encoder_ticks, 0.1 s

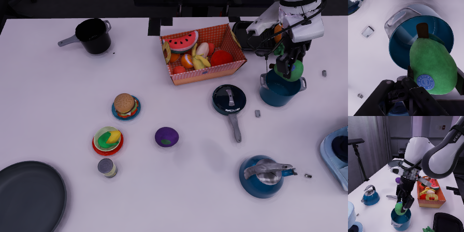R joints -3 32 21 -116 11 160 -41, 625 224 143, 16 30 -94, -71 70 10, 56. Camera 1074 -137 721, -45 0 -89, 1 100 0
2012,2407,2288,733,2178,3863,1583,56

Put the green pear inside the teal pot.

2018,2426,2289,749,2185,3887,1592,16
